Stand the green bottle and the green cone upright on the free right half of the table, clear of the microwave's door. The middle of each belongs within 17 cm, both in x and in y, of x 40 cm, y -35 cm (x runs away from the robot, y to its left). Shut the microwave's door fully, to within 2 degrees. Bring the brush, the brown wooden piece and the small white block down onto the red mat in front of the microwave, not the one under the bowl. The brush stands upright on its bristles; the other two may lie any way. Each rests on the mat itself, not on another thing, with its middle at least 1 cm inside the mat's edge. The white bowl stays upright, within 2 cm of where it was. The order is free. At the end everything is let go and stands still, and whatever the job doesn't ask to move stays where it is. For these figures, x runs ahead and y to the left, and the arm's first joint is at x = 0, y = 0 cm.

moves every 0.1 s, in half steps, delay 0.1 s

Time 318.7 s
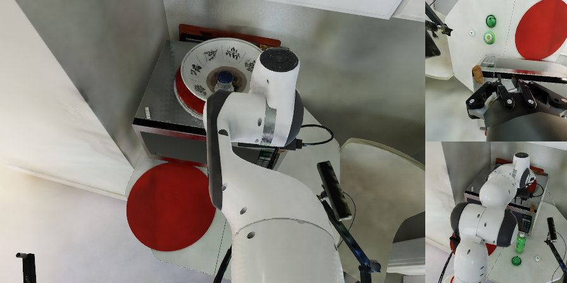C561 R530670347504599511401503510032e508585223

R556492480504488507513
R571494485505486506510
R555496488505488506500
R550504498507490505507
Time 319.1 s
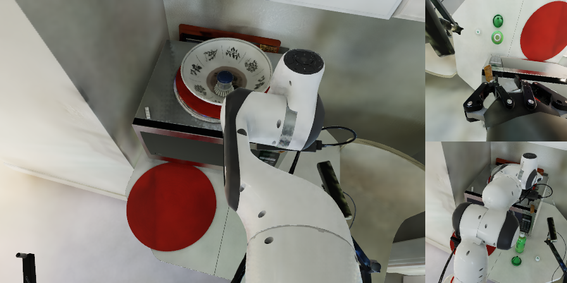C561 R539668345503599512400502506046e510584222

R539510507507490505507
R536516512506490508507
R534520513505492506500
R531520513505492506500
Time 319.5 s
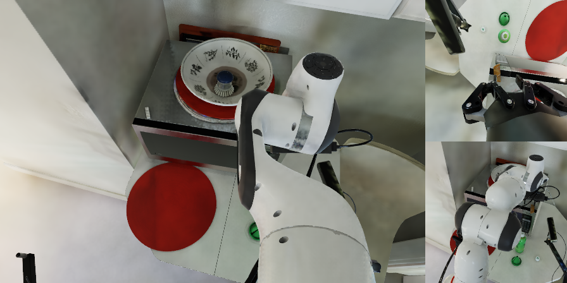C561 R547669346503599514400503503053e511585222

R521512513504494507500
R511512514504494507500
R507512512504494507500
R507514512505494506500
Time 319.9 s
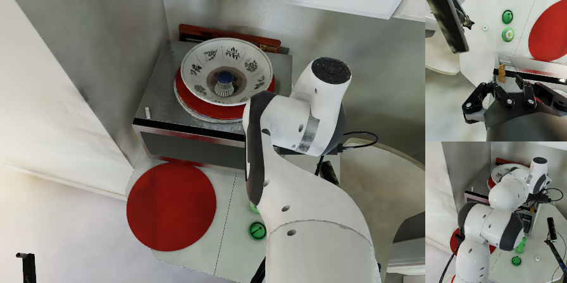C561 R550671347503599515400502502053e513586224

R507516512505494506500
R509518511504494505500
R506518508502494506500
R504512505502496506500
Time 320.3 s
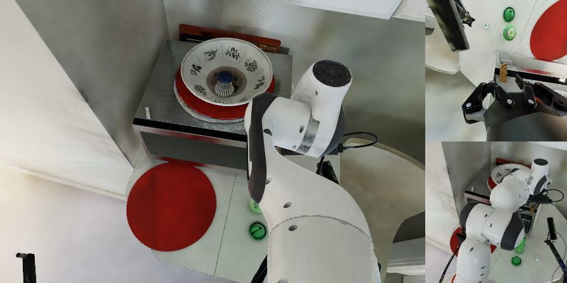C561 R552673348503599516400503502053e513586225

R501508504502496506500
R501502504502496506500
R500500503502496506500
R500500503502496506500
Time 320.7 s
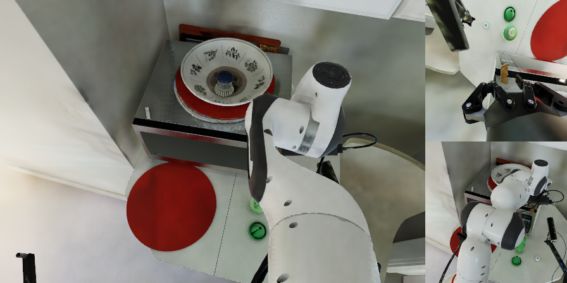C561 R552674348503599516400503501053e514587225

R500500503502496506500
R500500503502496506500
R498500504
R498500504
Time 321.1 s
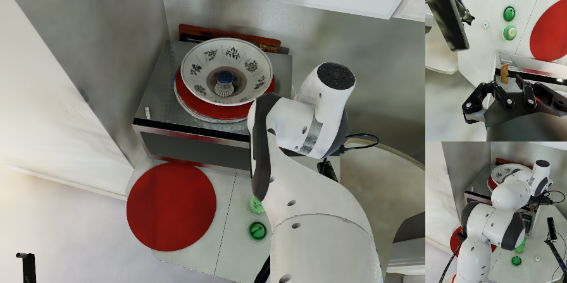C561 R553674348500599517400500500053e514587225

R495502504
R497502503
hold
hold
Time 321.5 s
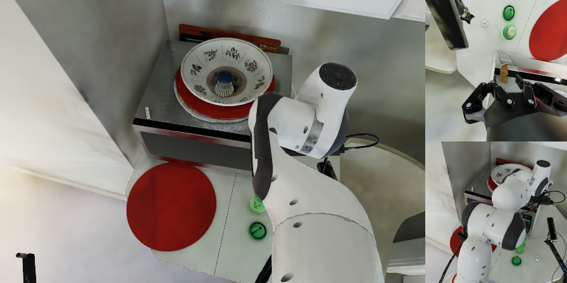C561 R552675348499599517400500499053e514587226

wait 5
R500516503
R498530504
R499538506500498500500
R499540506
R498532501
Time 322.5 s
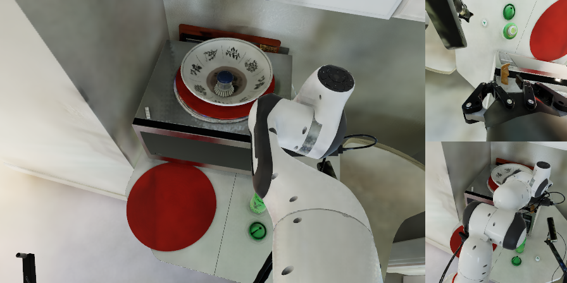C561 R552678349499599517400499499053e515588227

R497526500
R496522498502498499500
R496520498
R496522495
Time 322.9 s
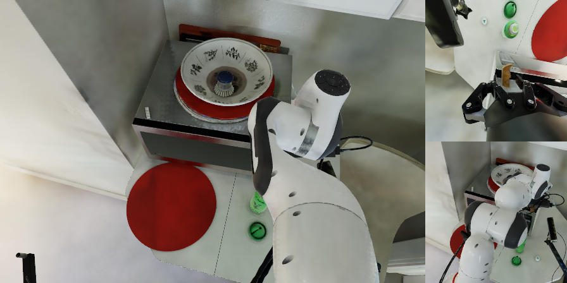C561 R553682351499599517400499499053e516589229

R496524495500496500500
R496520495
R496514495
R498508494
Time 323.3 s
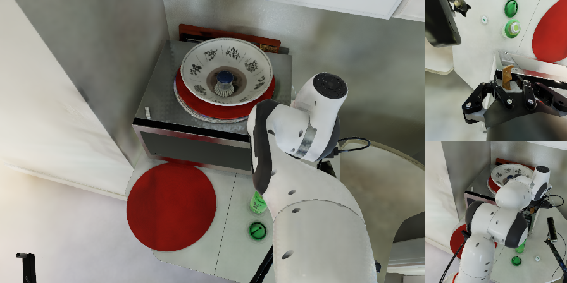C561 R553684351499599517400499497053e516590230

R496504493
R496502493
R496502493502500499460
R496502493502500499460
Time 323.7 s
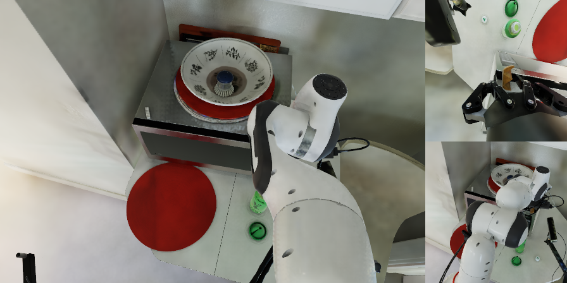C561 R553685351499598517400499497049e516590230

R496500493499500498460
R496496493499500498460
R496496493499500498470
R498498494499500498476
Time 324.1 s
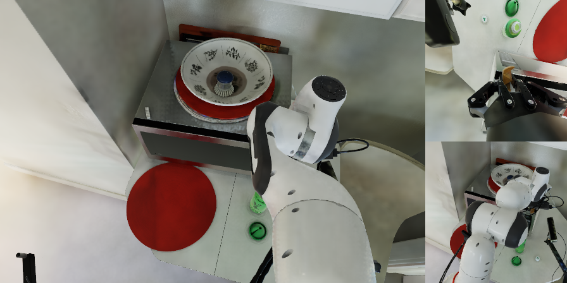C561 R552685351499598518400500497024e516590230

R497498497499500498476
R499498498499500498476
hold
hold
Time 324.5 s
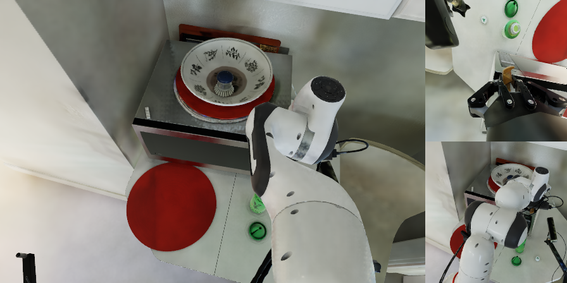C561 R552685350499598518400500497024e516589229

R504500499
R504500499
R504500499
R504500499
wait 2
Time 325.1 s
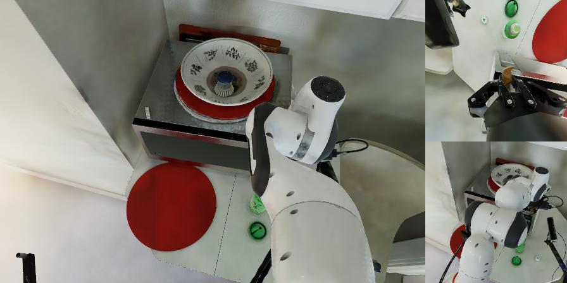C561 R552685350499598517400500497024e515589229

hold
hold
hold
R497466500
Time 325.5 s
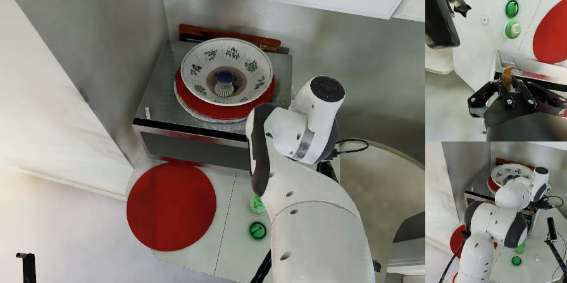C561 R552685350500598517400500497024e515589229

R493434498
R475424479
R455428462
R450448455
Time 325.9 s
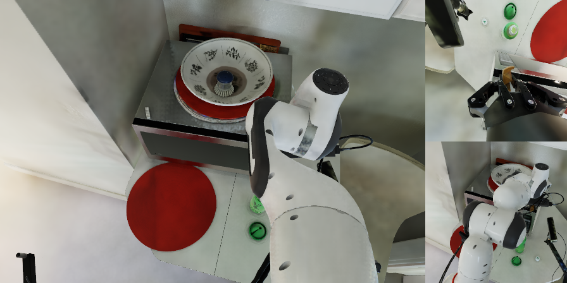C561 R551678349500599517400500497024e514587226

R444492445
R442528439500498500490
R441554435
R456546453
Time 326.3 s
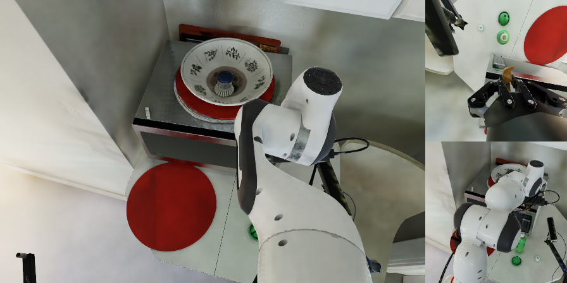C561 R543675342499599516400500497024e510584220

R456550459
R452550464506498501490
R445560462506498501490
R456544472506498501490
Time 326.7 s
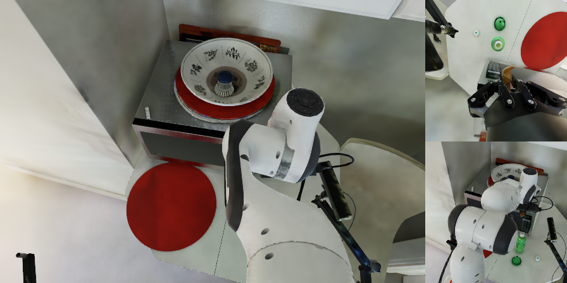C561 R536683336499599514400500496024e508582216

R451548475507500499490
R448550478507500499490
R440560477507500499490
R453546484506500501490
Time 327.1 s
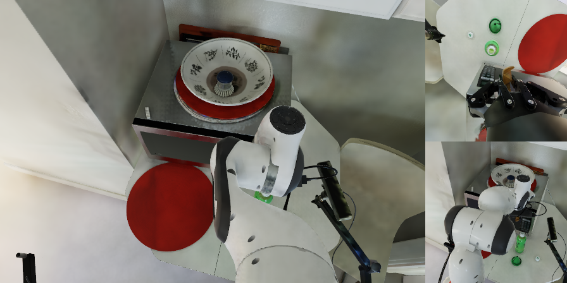C561 R529691332499599515400500495024e507581215

R453548487
R453552490507500499490
R444562492506498498490
R455550496
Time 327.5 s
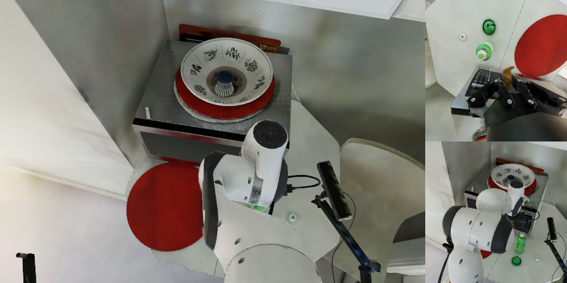C561 R522699329499599515400499495024e505581215

R453556500
R451560504
R444570505
R455556509
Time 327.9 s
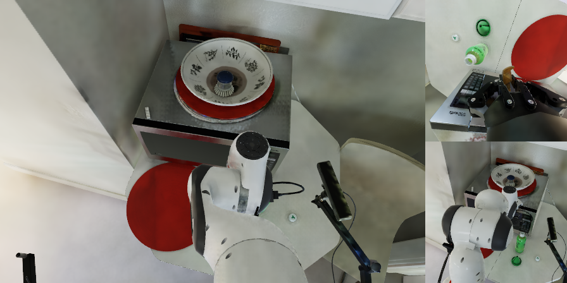C561 R515707327499599515400500494024e505582217

R451560510
R451562512
R442572512
R453556513
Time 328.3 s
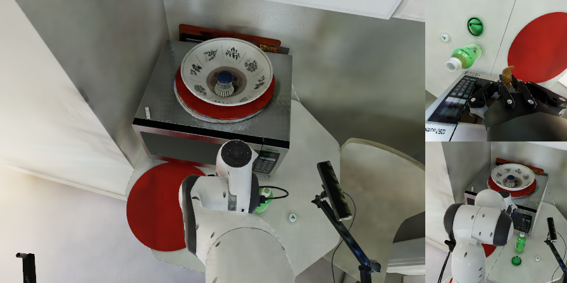C561 R507715327500599515400501494024e504584221

R452560514
R449562516
R442572517505500503490
R456558516
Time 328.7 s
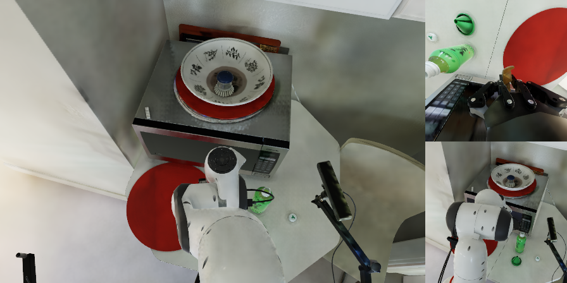C561 R499725327500599515400501494024e503587228

R454562517
R454564517
R447572521506500501490
R455558521
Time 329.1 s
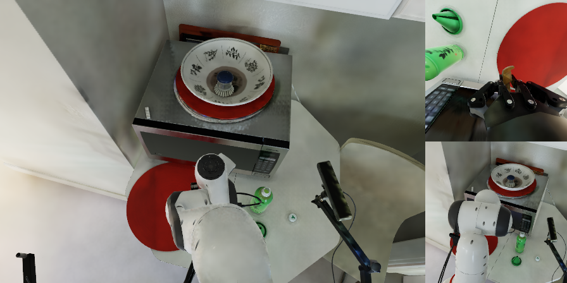C561 R492733326499599515400500493024e501590233

R455562524
R452566527
R448574528
R459560526
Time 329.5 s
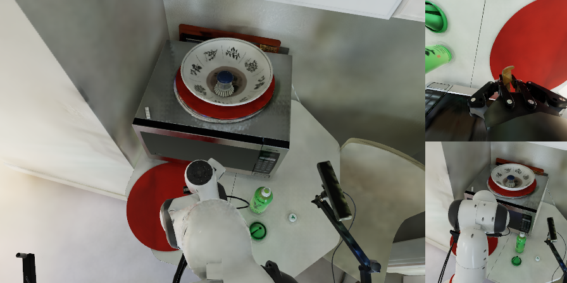C561 R484742326499599516400500493024e498595240

R461560525504498502490
R469556525
R472552526
R474548524
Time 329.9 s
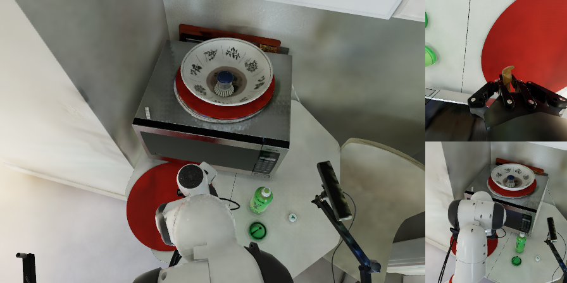C561 R479749327499599515400500492024e494599245

R475544523
R481538521
R488534520
R492530519
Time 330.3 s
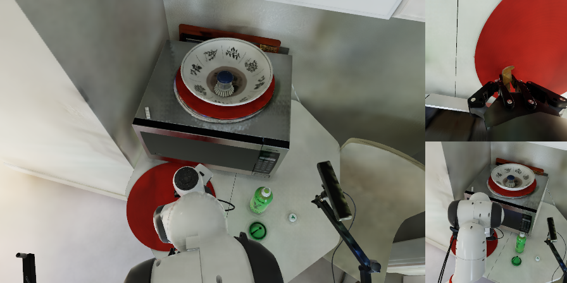C561 R476755327499599515400500491024e492603248

R495528519
R494528518
R494528518
R494522518
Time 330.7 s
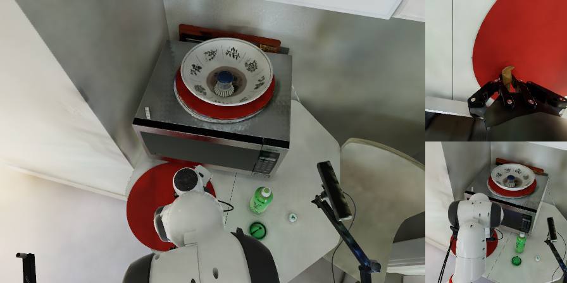C561 R476758328499599516400500492024e491605250

R496516517
R496512517
R497508515
R497508515
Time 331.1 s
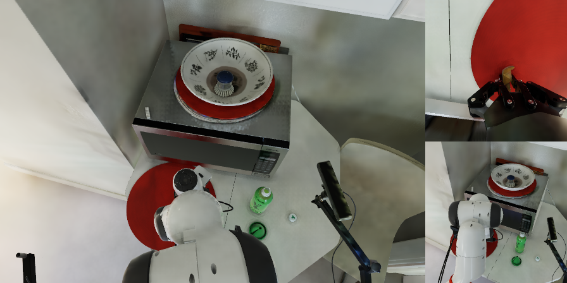C561 R475759328499599516400500491024e491606251

R496508514
R497508513
R498508507
R499504506
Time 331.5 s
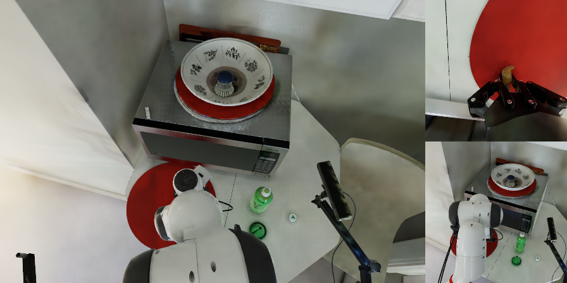C561 R475760330498598517400500492024e491607252

hold
hold
hold
hold
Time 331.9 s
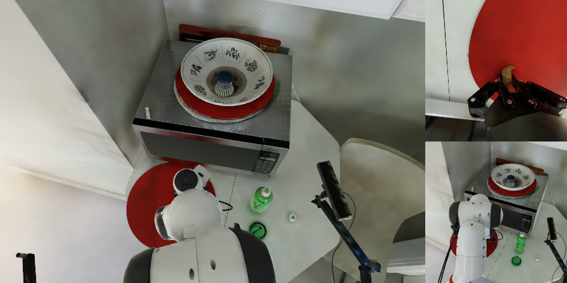C561 R475760330498598518400500492024e491608252

hold
R500500497499500498522
R500500497499500498522
R500500497499500498522
R500500497500500500514
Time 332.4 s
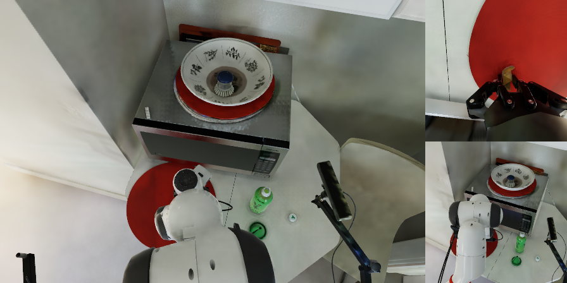C561 R475760330498598518400500492036e490608252

R500500497500500500505
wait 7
R499466498
R499432498
R488390502500498500500
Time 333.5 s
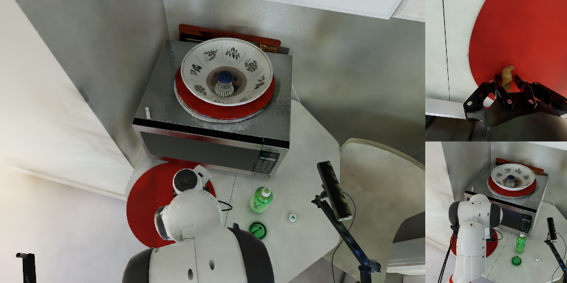C561 R475759331499598518400500492046e490607251

R482356500501496502500
R472336497503494500500
R466330494504492502500
R462334492504492502500
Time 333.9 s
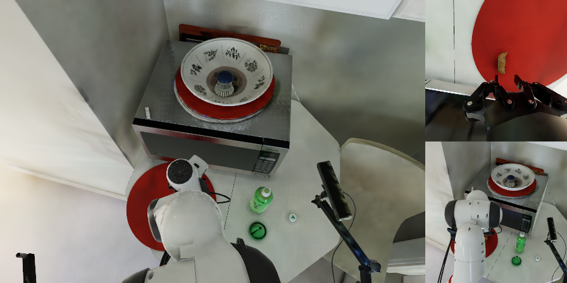C561 R471742335498598522400500491046e491599243

R458340493504492502500
R456348500505490503500
R454352510505490503500
R451358522505488503500
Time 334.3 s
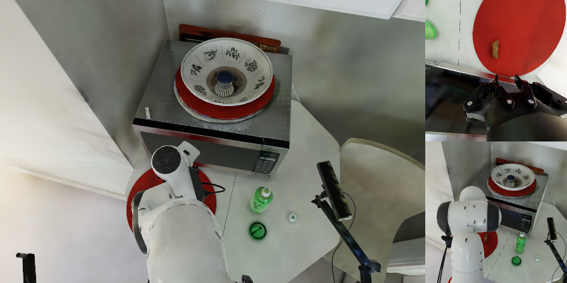C561 R464717338497596527401500487046e492588230

R448362535505488503500
R446366550505488503495
R444370561505488503495
R443376573504488505500
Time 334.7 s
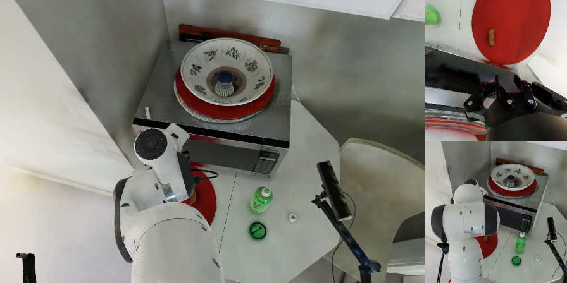C561 R458699343495595532401501483042e492585224

R443380578504488505500
R440386588504488505500
R438394595504488505500
R438420598504486505500
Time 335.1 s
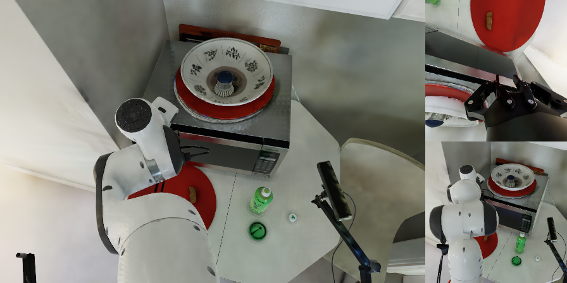C561 R452680354494593537402502480040e491585224

R441442598502486506500
R444460596502486506500
R455478571499490506500
R460500564499490506500
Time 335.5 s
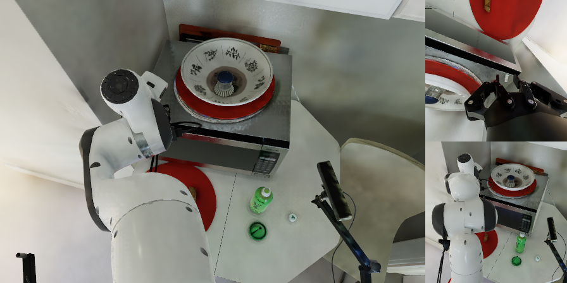C561 R446670367492591541403502476040e489589230

R463514556498492504500
R466520554498492504500
R468520550497492503500
R473514543497492503500
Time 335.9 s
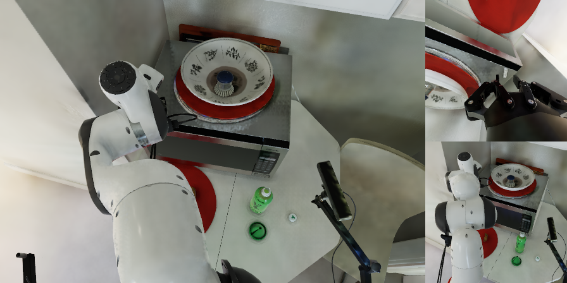C561 R442672374490590542403501475040e488593236

R480514535497494503500
R485512526497494503500
R488514520496494501500
R490514516496494501500
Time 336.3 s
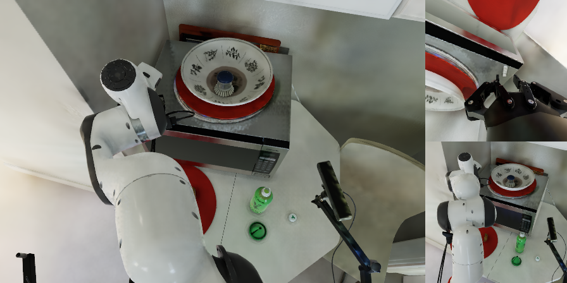C561 R440675379490590542403501474040e486597241

R490514516496494501500
R490514513496494501500
R492510512497494503500
R492504509498494501500
